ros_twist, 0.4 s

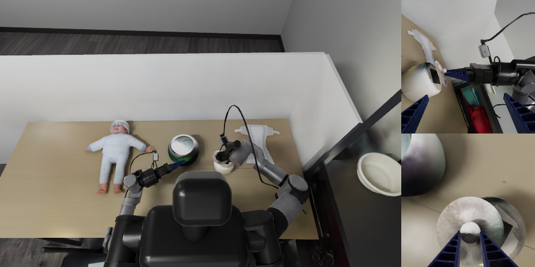R 470 -152 165, 43 28 -86, 36 -93 -12, 26. L 403 68 241, 48 -88 6, -34 -12 93, 102. Camera -93 -20 1284, 54 -1 -84, -2 -100 0

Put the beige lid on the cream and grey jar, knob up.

right_twist: {linear: {x: 0.005, y: -0.054, z: -0.056}, angular: {x: -0.25, y: 0.00, z: -0.01}}
right_gripper: {position: 0.012}
left_twist: {linear: {x: 0.000, y: 0.000, z: 0.000}, angular: {x: 0.00, y: 0.00, z: 0.00}}
left_gripper: {position: 0.103}
